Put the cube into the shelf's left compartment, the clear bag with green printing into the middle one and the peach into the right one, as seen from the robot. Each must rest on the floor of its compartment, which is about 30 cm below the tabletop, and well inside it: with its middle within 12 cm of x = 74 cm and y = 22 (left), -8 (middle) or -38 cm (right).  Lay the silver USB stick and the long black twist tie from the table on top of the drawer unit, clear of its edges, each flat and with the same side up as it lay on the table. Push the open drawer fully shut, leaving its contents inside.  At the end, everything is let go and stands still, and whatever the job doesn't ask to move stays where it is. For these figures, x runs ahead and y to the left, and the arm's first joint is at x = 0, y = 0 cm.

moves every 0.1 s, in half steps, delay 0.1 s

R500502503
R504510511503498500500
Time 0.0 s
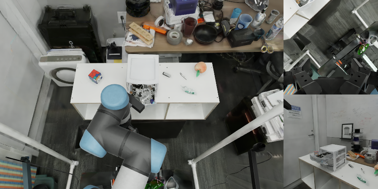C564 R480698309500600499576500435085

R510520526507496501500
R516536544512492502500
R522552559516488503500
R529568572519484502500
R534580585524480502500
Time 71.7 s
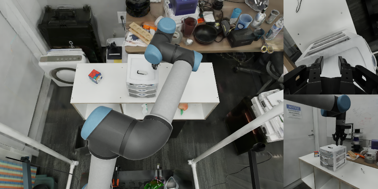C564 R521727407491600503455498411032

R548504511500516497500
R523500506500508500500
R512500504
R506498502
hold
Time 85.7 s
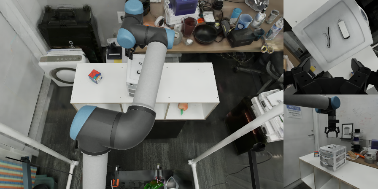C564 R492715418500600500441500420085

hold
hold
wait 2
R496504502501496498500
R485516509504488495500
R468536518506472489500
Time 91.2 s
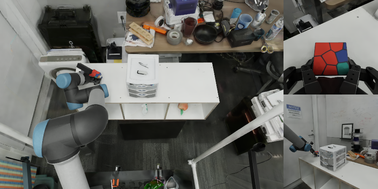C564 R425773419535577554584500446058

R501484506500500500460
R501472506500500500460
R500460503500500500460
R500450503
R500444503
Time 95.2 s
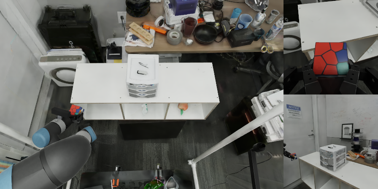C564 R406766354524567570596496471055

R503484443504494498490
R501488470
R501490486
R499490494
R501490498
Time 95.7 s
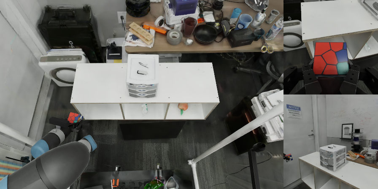C564 R406765344522566572597496474055

R500492500
R500494500
hold
hold
hold
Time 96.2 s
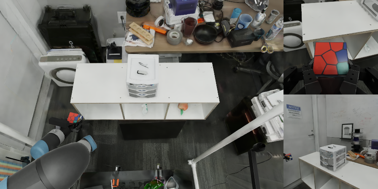C564 R406763344522566572597496474055

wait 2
R500512510
R499542533496496502490
R500590567490492502490
R505646602485486503490
R516702632482482503490
R516674611485484503490
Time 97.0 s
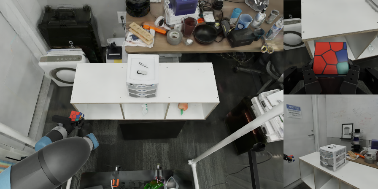C564 R406772350519568571597496477055

R531708618485482503490
R548738616485480506490
R542696591489484504490
R556722587489480507490
R567732573491480505490
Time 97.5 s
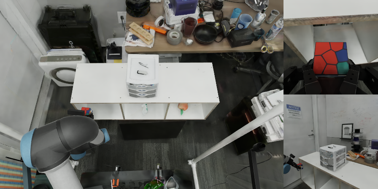C564 R410802368511574567599497487055

R555686553493484505490
R561688542493482505490
R558670527496484505490
R550640518496486505490
R536602509497490503490
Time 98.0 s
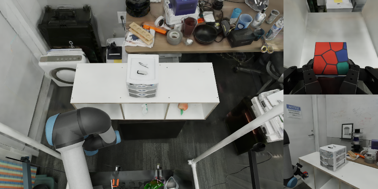C564 R419831376503576565600499496055

R523564506499494502490
R513538503
R507522501
R504512501
R503510500
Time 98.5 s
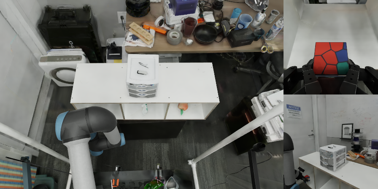C564 R422840377501577564600500500055

R501506498
R501504498
hold
hold
hold
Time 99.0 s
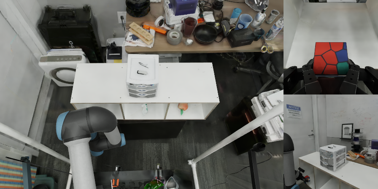C564 R422841377500577564600500500055

hold
R503500513
R507502523
R508504535
R510506542
R512508546
R509508536
R511508537
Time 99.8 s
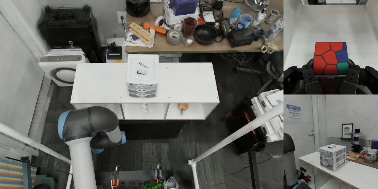C564 R424842382500576564600500500055

R510508539
R513510541
R513510544
R512510546
R511508537
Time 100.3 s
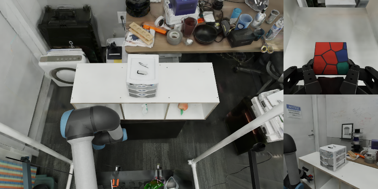C564 R425843388500576564600500500055

R509514536
R508518535
R507522536
R506524531
R505524522
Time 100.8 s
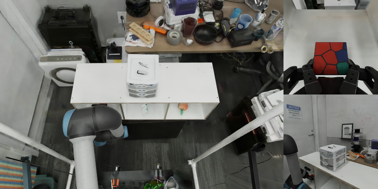C564 R427845393500576564600500500055

R503520513499500502522
R502514507499500502522
R500510503500500500522
R500508500500500500522
R500504500500500500519
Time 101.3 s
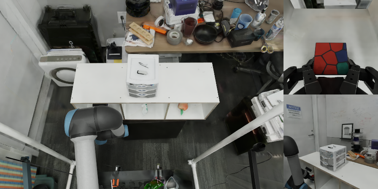C564 R427847396500577564600500500065

hold
R500492490500500500508
R500484482500500500508
R500476472500500500508
R498468467500500500508
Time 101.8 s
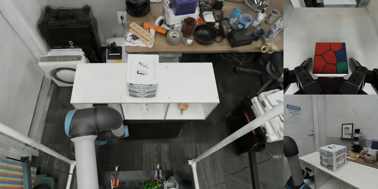C564 R427847395500577564600500500080

R498466470
R498464467
R498462467
R498460467
R498458465
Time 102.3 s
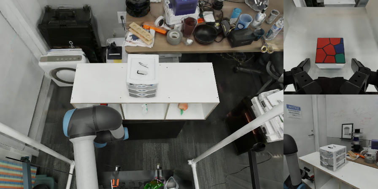C564 R427844390500577564600500500085

R497460469
R498468477
R499476486
R498482493
R497486497
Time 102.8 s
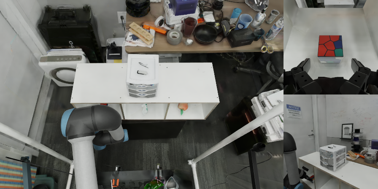C564 R427840385500577564600500500085

R497490500
R499492502
hold
hold
hold
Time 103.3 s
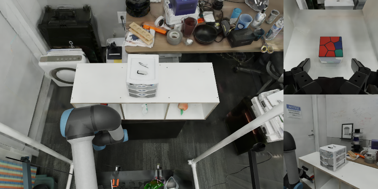C564 R427838385500577564600500500085

hold
hold
hold
hold
hold
R500504500
R500504500
R500504497
R500504497
R500504497
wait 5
R499492463
R499478396
R499468362
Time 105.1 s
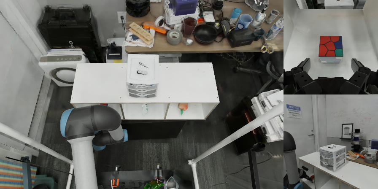C564 R427839384500577564600500500085

R500468379
R501472413
R501480452
R500486477
R499488492
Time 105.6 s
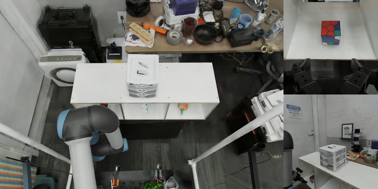C564 R427836368500577564600500500085

R500490497
R499492502
R499494502
R499496502
hold
